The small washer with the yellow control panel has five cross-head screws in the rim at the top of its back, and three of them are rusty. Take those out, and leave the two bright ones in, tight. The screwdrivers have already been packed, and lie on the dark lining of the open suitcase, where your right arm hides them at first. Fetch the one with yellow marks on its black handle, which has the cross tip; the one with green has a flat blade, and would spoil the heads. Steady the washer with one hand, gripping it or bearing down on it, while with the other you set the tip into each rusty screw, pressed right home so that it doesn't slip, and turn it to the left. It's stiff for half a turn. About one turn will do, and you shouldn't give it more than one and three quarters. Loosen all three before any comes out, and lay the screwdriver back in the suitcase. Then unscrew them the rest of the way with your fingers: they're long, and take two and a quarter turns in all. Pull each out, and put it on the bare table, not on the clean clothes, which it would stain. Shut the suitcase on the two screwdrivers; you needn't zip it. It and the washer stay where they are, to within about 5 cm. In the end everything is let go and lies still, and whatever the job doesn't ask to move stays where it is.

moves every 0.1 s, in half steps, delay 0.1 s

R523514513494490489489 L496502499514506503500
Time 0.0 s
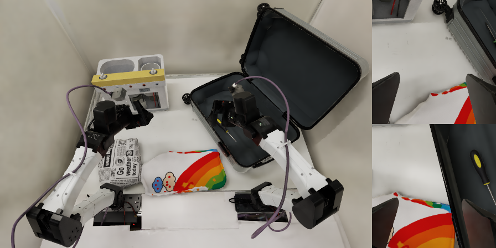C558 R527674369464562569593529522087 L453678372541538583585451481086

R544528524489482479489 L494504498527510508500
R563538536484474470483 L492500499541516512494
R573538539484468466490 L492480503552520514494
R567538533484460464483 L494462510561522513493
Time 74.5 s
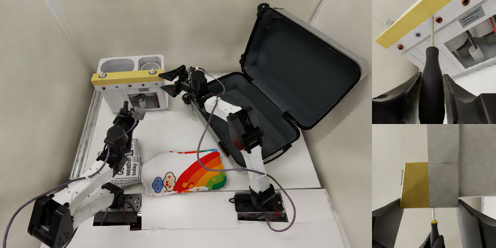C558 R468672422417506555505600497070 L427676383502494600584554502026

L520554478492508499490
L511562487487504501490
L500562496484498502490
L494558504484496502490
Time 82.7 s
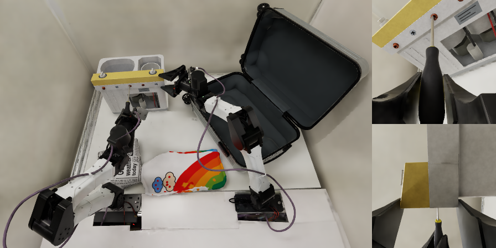C558 R468672422417506555505600497070 L428681385501499600582557500026

L498508495
L499514497
L499516497
L501518498
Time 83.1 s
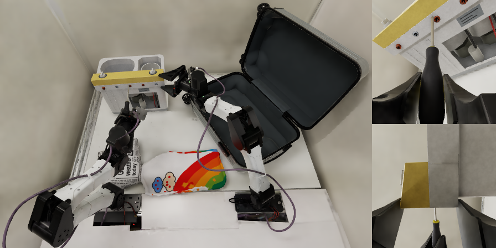C558 R468672422417506555505600497070 L428680384501497600583556501026

L499518497
L498516499
L498514499
L500508500
hold
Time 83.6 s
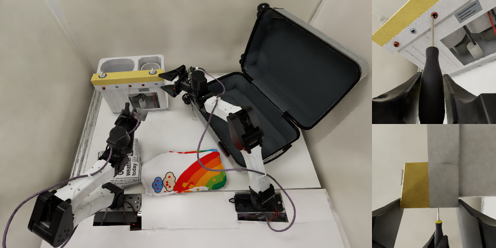C558 R468672422417506555505600497070 L427682384501499600582557500026

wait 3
L502500505
L505500510497500501490
L503500508
L504492506
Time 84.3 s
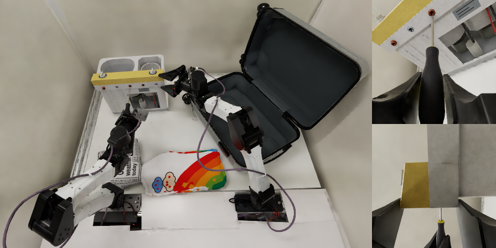C558 R468672422417506555505600497070 L428684384501502600581558498026

L503484503
L503482503
L500482504
L500482504
L500482504
L503482503
L503482503
L503484503
L501488503
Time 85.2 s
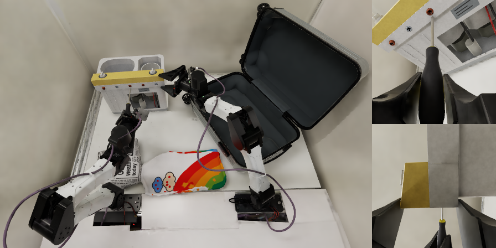C558 R468672422417506555505600497070 L428683385501501600582558499026

L499494502
L499494502
L500494500
L502494501
L502494501
L500494500
L500494500
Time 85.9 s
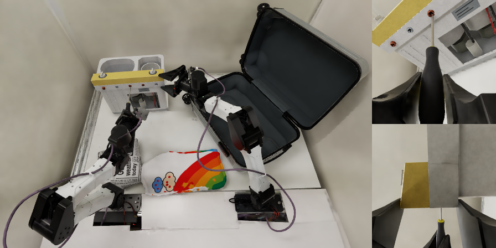C558 R468672422417506555505600497070 L428683385501502600581558499026

L500494500
L500494500
L500496500
L500496500
L501494498
L500494496504500500490
L500494496
L497494497
L497496497
L497500497
L499502497
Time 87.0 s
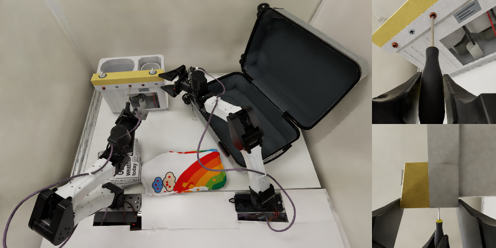C558 R468672422417506555505600497070 L428682385501499600582557500026

L497506497
L497508497
L499510497
L499512497
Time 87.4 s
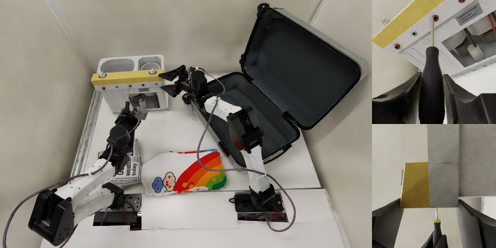C558 R468672422417506555505600497070 L428680385501498600582557500026

L498512499
L498512499
L498512499
L501512498
L500512500
L499512502
L499510502
L501510503
L501508503
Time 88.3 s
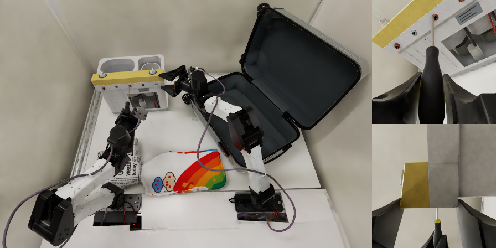C558 R468672422417506555505600497070 L428681384501499600582557500026

L501508503
L502508501
L500506500
hold
hold
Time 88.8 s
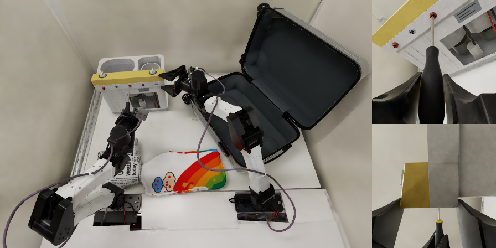C558 R468672422417506555505600497070 L428682384501500600582558500026

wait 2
L502498507498500499490
L502498512
L502498516497498501490
L501492513
L500492511
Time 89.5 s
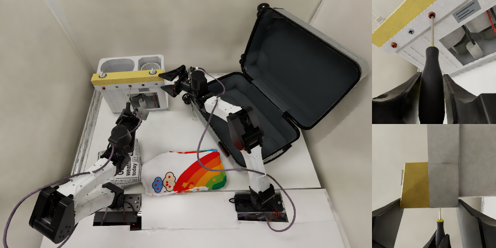C558 R468672422417506555505600497070 L428683385500499600582558500026

L499494508
L500494506
L500494506
L500494506
L500494506
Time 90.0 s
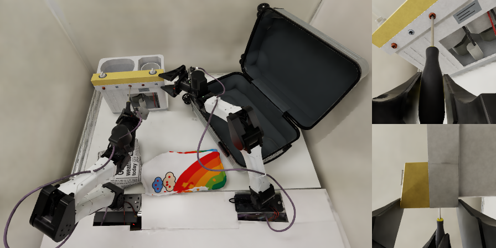C558 R468672422417506555505600497070 L428683386500500600582558500026

L500496504
hold
hold
hold
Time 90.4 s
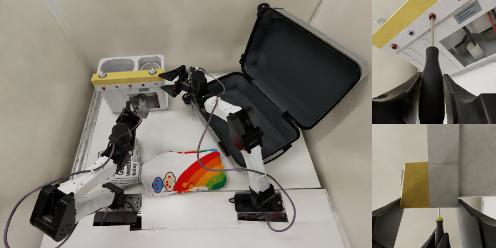C558 R468672422417506555505600497070 L428682386500501600581558500026

L499498502500500483490
L499498502501500466490
L502498501503500449490
L502498501502500441490
L502498501503500437490
L502498501502500434490
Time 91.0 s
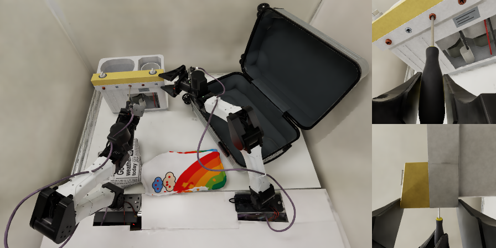C558 R468672422417506555505600497070 L429682386500500600592539500026

L502500501502500434490
L502498501503500432490
L502500501504500431490
L502500501504500431490
